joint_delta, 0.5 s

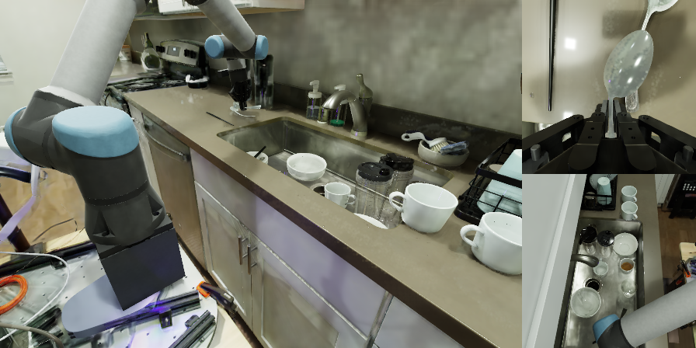R joints -152 -48 76 -120 -98 287, 606 432 63, 9 -10 -99, 98 18 7, 6. Camera -41 -499 362, 54 68 -50, 78 -63 0

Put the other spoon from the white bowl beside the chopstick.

R551532443554550588495
